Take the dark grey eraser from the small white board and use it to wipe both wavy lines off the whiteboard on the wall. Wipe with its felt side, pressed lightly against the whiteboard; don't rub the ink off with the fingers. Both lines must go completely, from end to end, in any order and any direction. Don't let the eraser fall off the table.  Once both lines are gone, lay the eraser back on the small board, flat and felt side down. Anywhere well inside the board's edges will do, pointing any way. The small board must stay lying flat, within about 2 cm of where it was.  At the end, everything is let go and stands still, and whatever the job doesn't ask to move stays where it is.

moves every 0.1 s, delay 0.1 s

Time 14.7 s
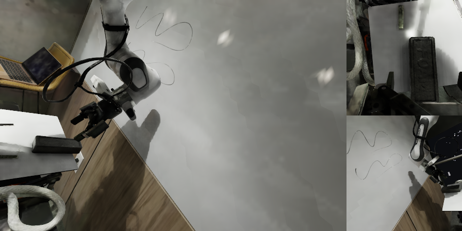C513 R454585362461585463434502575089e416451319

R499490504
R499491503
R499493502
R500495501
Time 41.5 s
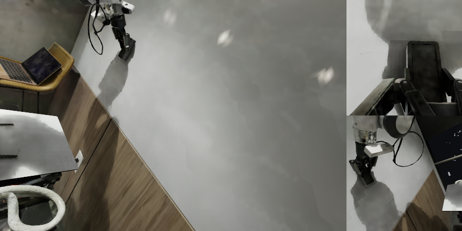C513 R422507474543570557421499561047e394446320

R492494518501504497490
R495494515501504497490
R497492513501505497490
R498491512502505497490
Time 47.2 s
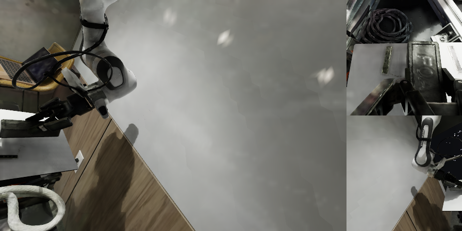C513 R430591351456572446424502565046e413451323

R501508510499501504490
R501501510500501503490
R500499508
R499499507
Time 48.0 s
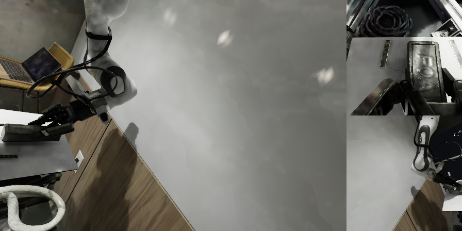C513 R431594353454569444424501565046e416456328

R497501502
R498500502
hold
hold
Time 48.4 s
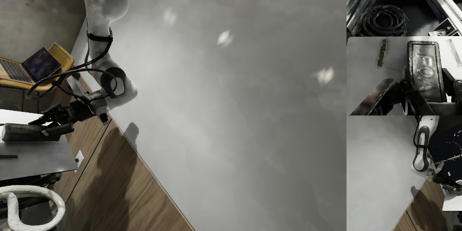C513 R430594354452568444424500565046e416456329

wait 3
R498502500
R497505501
R497505501
R497507501
R498509501
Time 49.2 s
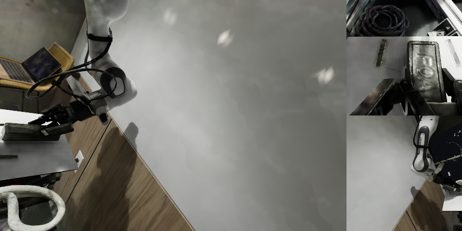C513 R430594354452568444424500565046e416456329

R499510501
R500512502
R501513502
R501514503
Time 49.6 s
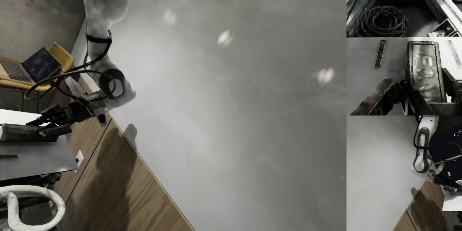C513 R429596354452567443424500565046e417457330

R501515503
R501515504
R501515504
R500500500500500500490
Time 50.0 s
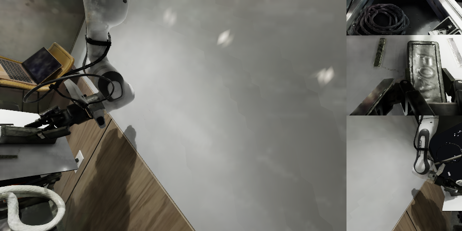C513 R429598353452567443424501565046e417458331

hold
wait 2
R500500500500500500524
R500500500500500500524
R500500500500500500524
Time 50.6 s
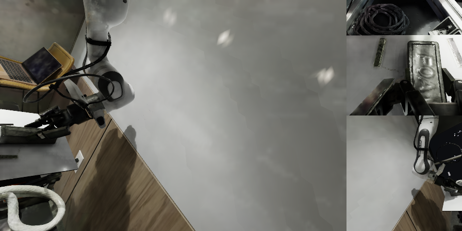C513 R429598353452567443424501565050e417458331

R500500500500500500516
R500500500500500500507
hold
hold
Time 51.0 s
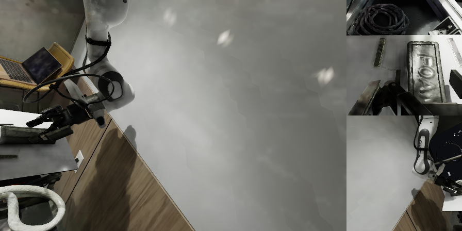C513 R429598353452567443424501565070e417458331

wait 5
R500494500
R500487500
R501468500501500498505
R501450500503500497500
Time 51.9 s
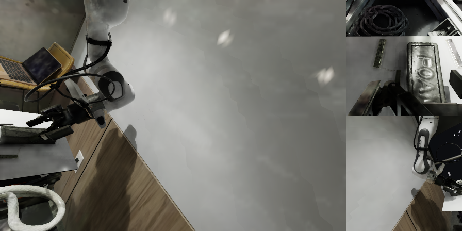C513 R429596353451566443424500565071e417457330

R502437501511500490507
R502431501519500484500
R500436497522500481508
R497445493523500479500
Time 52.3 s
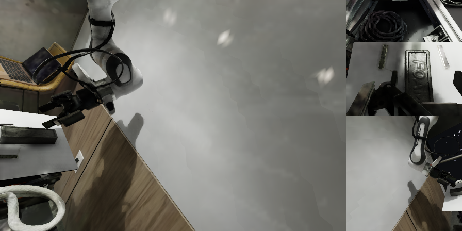C513 R431581357455574449424499565080e410450320

R496463490519500482508
R495478489515500485505
R497493490509501489500
R499502492505501492500
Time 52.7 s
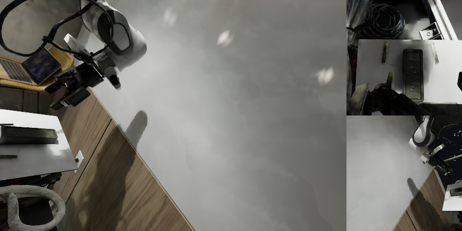C513 R430567357465587464424497565089e397441301

R500506494502501494500
R502507496501500495500
R503506497501500495500
R503505498501500495500
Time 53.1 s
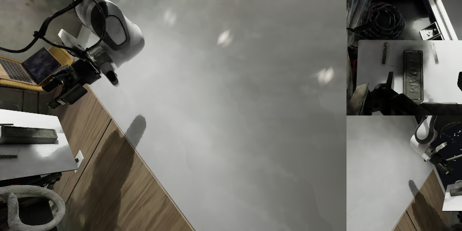C513 R430567356467588466424497565089e394440297

R502504497501500496500
R500501498
hold
hold
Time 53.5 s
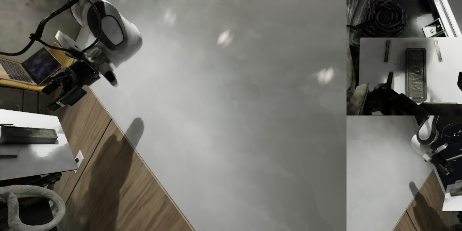C513 R430568355470590467424499565089e393440296

hold
hold
hold
hold
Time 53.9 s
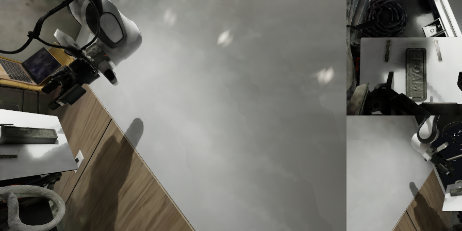C513 R430568355471590468424499565089e393440295

hold
hold
hold
hold
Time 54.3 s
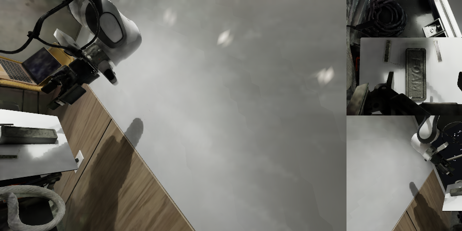C513 R430568355471590467424499565089e393440295

hold
hold
hold
hold
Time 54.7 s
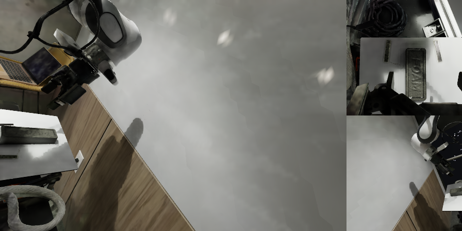C513 R430568355471590467424499565089e393440295

hold
hold
hold
hold
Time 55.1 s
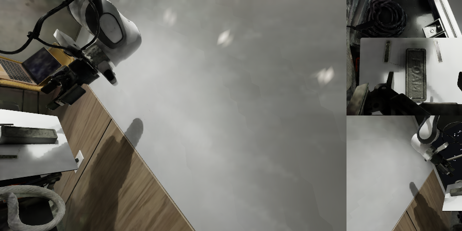C513 R430568355471590467424499565089e393440295

done
